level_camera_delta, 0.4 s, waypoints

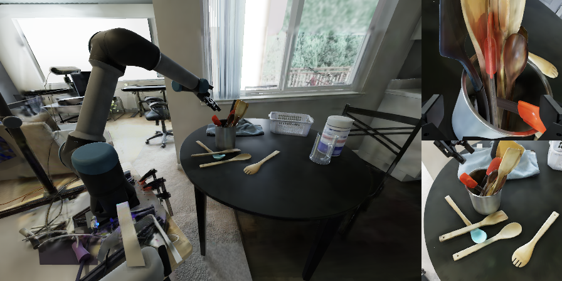R 35 273 950, 65 61 -44, -33 -30 -90, 85. Camera 496, -1 46 89, 100 3 0

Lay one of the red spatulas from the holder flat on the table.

R520508490500501500459
